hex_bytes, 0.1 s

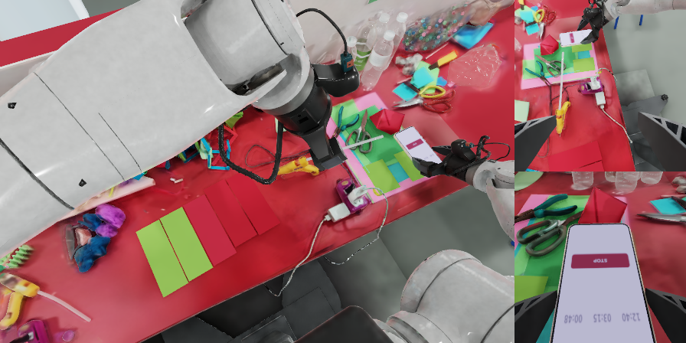R 518 819 455, -36 63 69, 89 1 46, 79. L 112 414 266, 50 86 13, 25 0 -97, 89. Camera 892, 0 90 44, 100 0 0

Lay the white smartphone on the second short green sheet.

7857FD84C7D87C981491F800800800800800800000
